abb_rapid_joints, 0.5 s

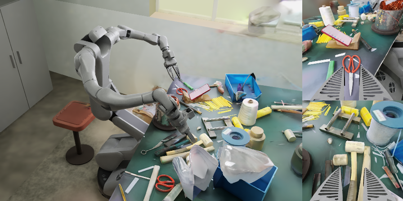R joints -23 -45 -55 -80 25 -60 51, 671 -191 98, 32 38 -87, 76 -64 0, 65. L joints 142 65 -46 -89 -38 0 -61, 391 473 87, 55 -52 -66, -73 -68 -7, 43. Camera 899 -1457 1226, -29 77 -56, 94 35 0
T_ROB_R: MoveAbsJ [-23.3,-45.4,-55.1,-79.5,25.1,-59.9,50.8], vmax, fine, tool0;
T_ROB_R: g_MoveTo 65.1;
T_ROB_L: MoveAbsJ [142.4,64.6,-46.3,-88.5,-38.0,0.2,-61.2], vmax, fine, tool0;
T_ROB_L: g_MoveTo 42.8;

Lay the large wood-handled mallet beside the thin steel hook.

T_ROB_R: MoveAbsJ [-25.0,-42.8,-55.1,-75.4,24.7,-56.9,48.7], vmax, fine, tool0;
T_ROB_R: g_MoveTo 41.9;
T_ROB_L: g_MoveTo 43.5;
